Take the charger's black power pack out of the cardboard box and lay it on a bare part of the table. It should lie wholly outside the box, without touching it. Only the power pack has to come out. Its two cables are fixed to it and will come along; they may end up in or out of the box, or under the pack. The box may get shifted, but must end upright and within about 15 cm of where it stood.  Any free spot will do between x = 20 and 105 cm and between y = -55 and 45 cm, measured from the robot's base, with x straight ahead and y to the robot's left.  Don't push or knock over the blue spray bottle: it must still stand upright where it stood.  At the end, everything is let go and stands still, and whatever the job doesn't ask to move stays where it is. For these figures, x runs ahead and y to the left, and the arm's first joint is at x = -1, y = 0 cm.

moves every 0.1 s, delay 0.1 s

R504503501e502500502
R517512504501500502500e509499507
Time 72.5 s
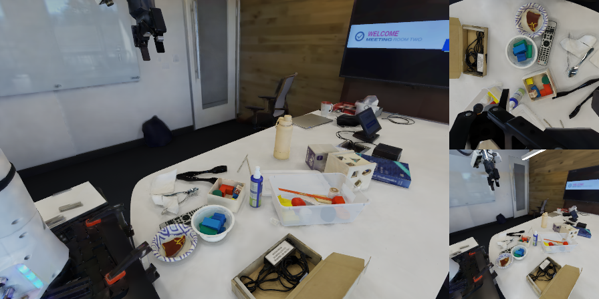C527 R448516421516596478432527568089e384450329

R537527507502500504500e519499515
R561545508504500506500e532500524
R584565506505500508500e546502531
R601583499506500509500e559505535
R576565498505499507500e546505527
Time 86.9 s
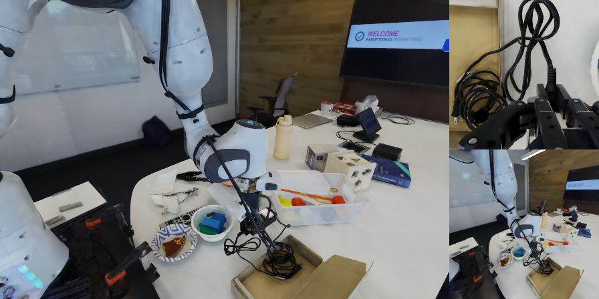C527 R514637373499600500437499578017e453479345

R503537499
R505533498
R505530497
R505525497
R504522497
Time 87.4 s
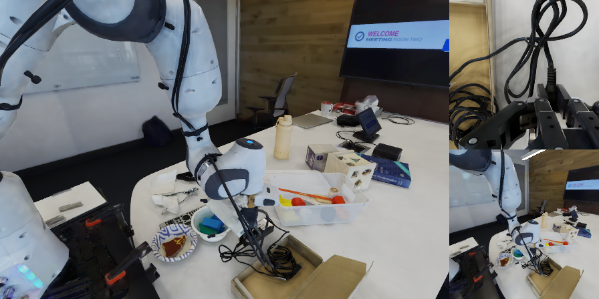C527 R514649374498600501437498578017e459488347

R504519497
R504516497
R504514496
R503511496
R503511496
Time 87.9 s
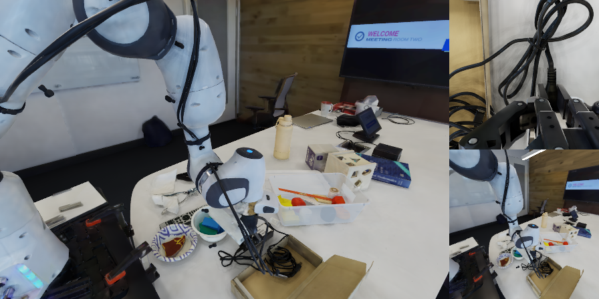C527 R514655374498600501437498578017e462493348

R503511496
R503511496
R502509496
R502507496
R502504496
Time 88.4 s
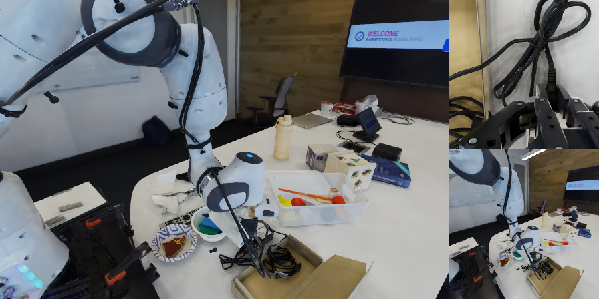C527 R514658374499600501437498578017e463496348

R502502496
R502502496
R501502495
R501502496
R500502497
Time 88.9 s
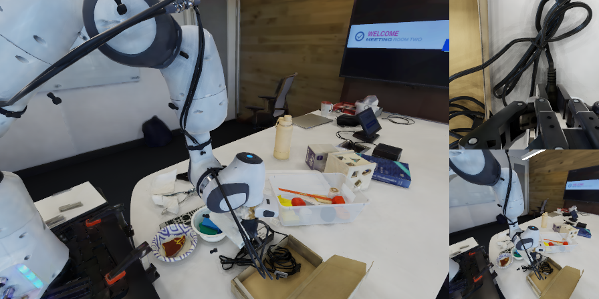C527 R515658374499600501437499578017e463496349

R500502498
R499501498
R499501498
R499501498
R499501498
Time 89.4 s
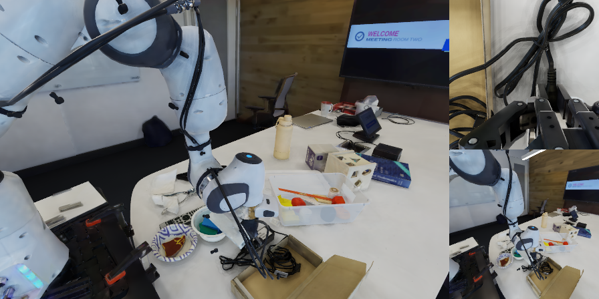C527 R515658373500600500437500577017e463497349

R499501498
R499501499
hold
hold
hold
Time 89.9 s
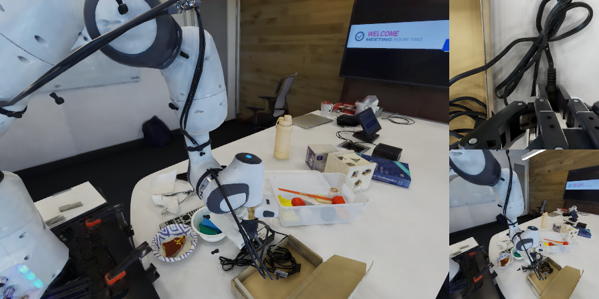C527 R515658373500600500437500578017e463497349

R499500499500500500520
R499499499500500500520
R499499499500500500520
R499497501500500500512
R500495503
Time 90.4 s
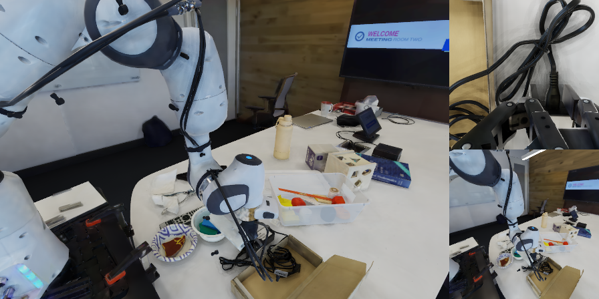C527 R515659372500600499438500578035e463497349

R500494503
R500486503
R500479503
R500461503
R499445503
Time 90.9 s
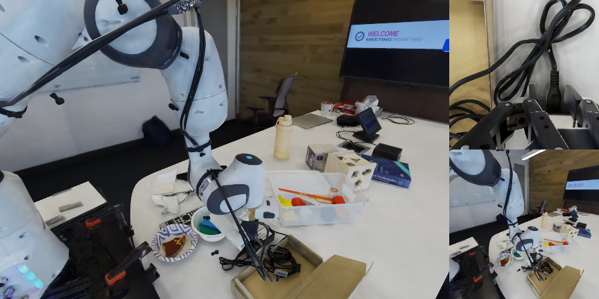C527 R516658372500600500438501578037e462495349

R495430502
R492420502
R488423502
R485429501
R484446501
